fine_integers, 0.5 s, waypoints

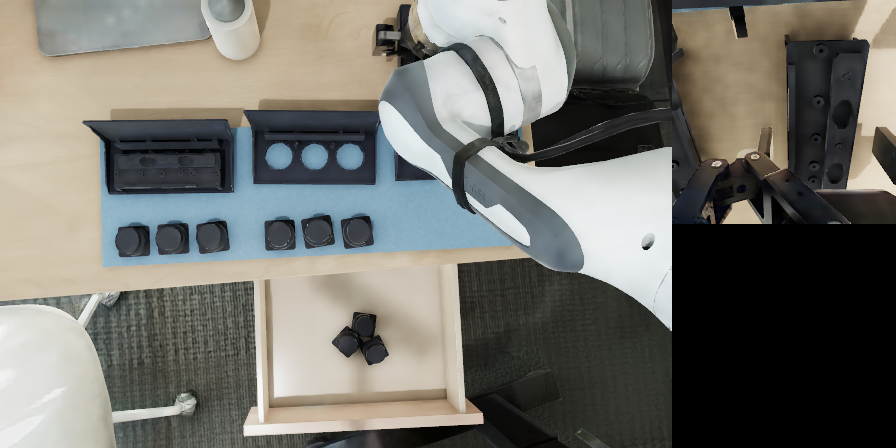R 780 -13 30, 15 -2 -99, 25 97 2, 74. Camera 525 199 793, 6 -6 -100, -24 -97 4
77999,-1287,2994,3788,29662,-26,7446

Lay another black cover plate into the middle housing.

78285,-1365,2830,3671,29525,-189,7513
